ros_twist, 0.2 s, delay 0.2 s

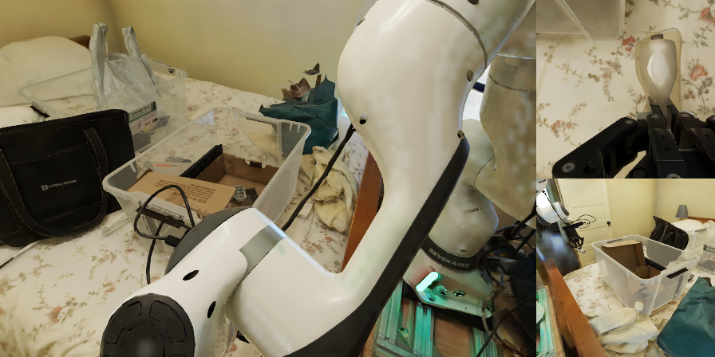R 367 375 205, 16 -46 -87, -98 -16 -10, 8. Camera 211 571 716, 32 -72 -62, -89 -45 5

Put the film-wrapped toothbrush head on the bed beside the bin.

twist: {linear: {x: -0.001, y: -0.002, z: -0.098}, angular: {x: 0.00, y: 0.00, z: -0.01}}
gripper: {position: 0.000}
